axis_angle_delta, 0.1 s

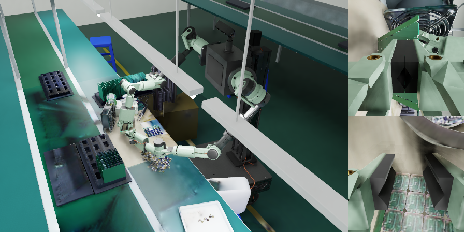R 612 -154 20, 20 -13 -97, -97 11 -22, 27. L 606 -41 70, 38 -92 -12, -2 -14 99, 0. Camera 867 1535 1282, -28 -78 -56, -94 34 0

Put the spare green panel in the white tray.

right position: 0.1 0.2 -0.1; rotation: 0.89 -0.16 -0.42 0.8; gripper: 2.7
left position: 0.0 -0.1 0.8; rotation: -0.72 -0.69 -0.04 0.1; gripper: 2.5
